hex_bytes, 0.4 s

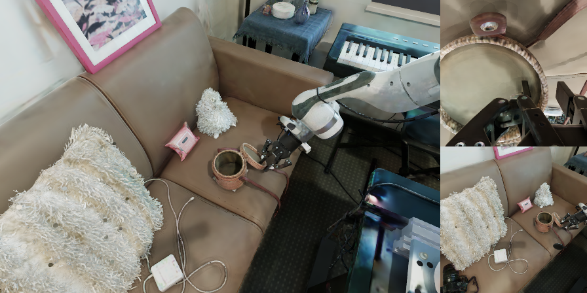R 177 817 509, -66 64 -39, 55 5 -83, 36. Camera 862, 0 80 60, 100 0 0

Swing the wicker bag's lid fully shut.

8077FD7F97FB80A7FEFFF
